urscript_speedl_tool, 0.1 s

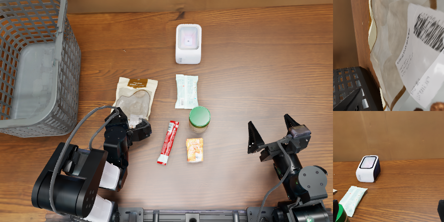R 232 720 219, -24 8 97, 96 16 23, 101. L -201 862 292, -13 46 88, 4 89 -46, 50. Camera 915, -5 94 33, 100 5 0

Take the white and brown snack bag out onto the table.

speedl(in_tool([-0.008, -0.060, 0.031, 0.13, -0.46, -0.19]), a=5) # right
rq_move(1) # right
speedl(in_tool([0.012, 0.020, 0.012, 0.05, 0.26, 0.10]), a=5) # left
rq_move(128) # left
